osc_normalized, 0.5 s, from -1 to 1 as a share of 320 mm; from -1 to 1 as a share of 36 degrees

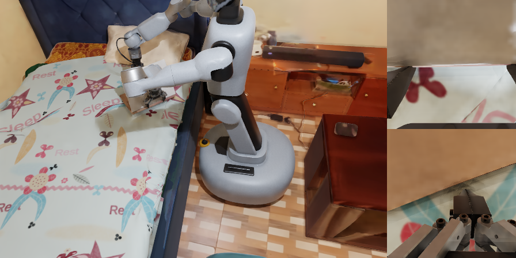R 571 -190 256, -6 24 -97, 91 40 4, 0. L 422 -30 254, 17 -20 -96, -74 -67 1, 98. Camera -147 1185 1489, 18 -64 -75, -98 -21 -6

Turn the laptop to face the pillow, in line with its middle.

[0.016, -0.038, 0.006, 0.002, 0.001, -0.281, 1.00, 0.085, 0.015, -0.001, 0.009, 0.014, -0.299, -1.00]
